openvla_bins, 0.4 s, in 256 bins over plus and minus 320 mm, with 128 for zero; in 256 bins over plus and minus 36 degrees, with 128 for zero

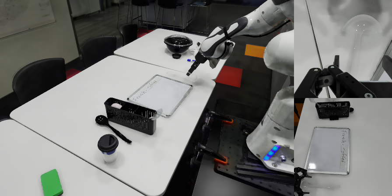R 289 -173 1250, -38 59 71, -49 52 -70, 73. Camera 663, 1 -80 -60

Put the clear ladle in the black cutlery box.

121 134 137 128 129 128 121
